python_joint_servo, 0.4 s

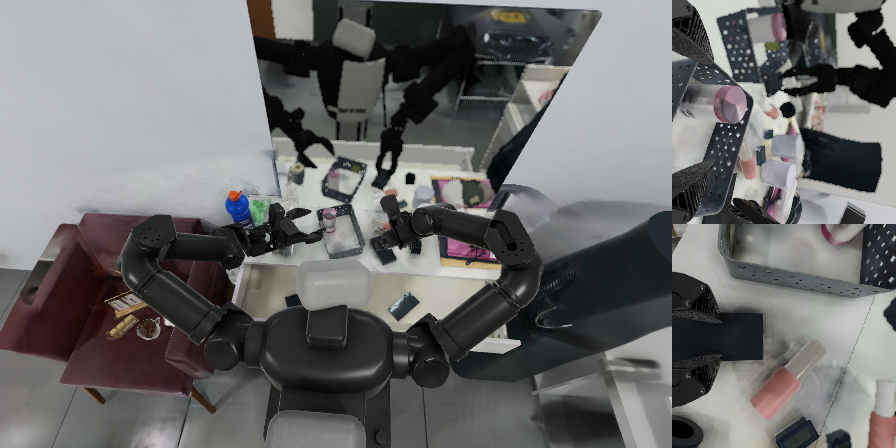R joints 37 -137 -35 -117 -145 34 -27, 442 -168 36, 31 15 -94, 43 -90 0, 33. L joints 43 125 15 -130 94 -27 7, 485 68 118, 61 -74 -28, -76 -65 7, 92. Camera -194 -28 1129, 55 3 -84, 7 -100 1
right.servo_j([0.651, -2.396, -0.616, -2.050, -2.528, 0.594, -0.471])
right.gripper.move(0.033)
left.servo_j([0.747, 2.177, 0.269, -2.262, 1.640, -0.464, 0.116])
left.gripper.move(0.092)

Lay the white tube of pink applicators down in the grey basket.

right.gripper.move(0.032)
left.servo_j([0.756, 2.325, 0.145, -2.201, 1.622, -0.620, 0.118])
